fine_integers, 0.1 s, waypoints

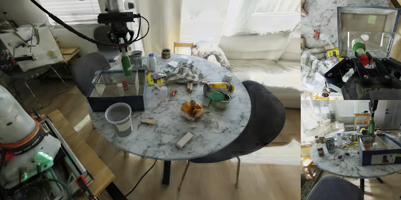R 539 20 296, -1 -2 -100, -66 75 0, 25. Camera 125 -572 576, 52 52 -68, 67 -74 -6
53927,1976,29567,11022,-29214,139,2474

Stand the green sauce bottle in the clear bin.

54847,2258,24908,10937,-29434,71,0
